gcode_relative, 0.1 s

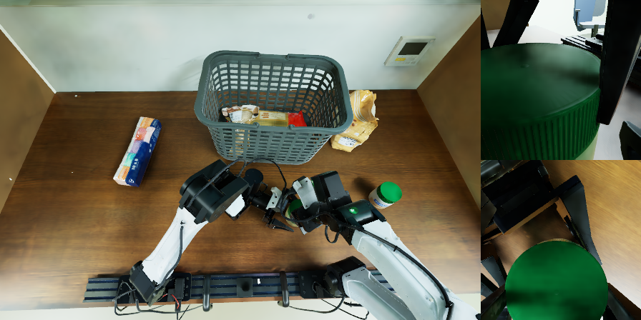R 192 -175 82, 33 20 -92, 52 -85 0, 66. L 191 -168 35, -49 -87 -6, -87 49 4, 88. Camera -18 27 802, 48 -2 -88, -2 -100 2

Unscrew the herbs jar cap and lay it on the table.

T1 G91 G1 X0.0 Y0.0 Z0.0 A0.0 B0.0 C0.0 S49.6
T2 G91 G1 X0.2 Y0.4 Z0.2 A0.0 B0.0 C0.0 S88.0
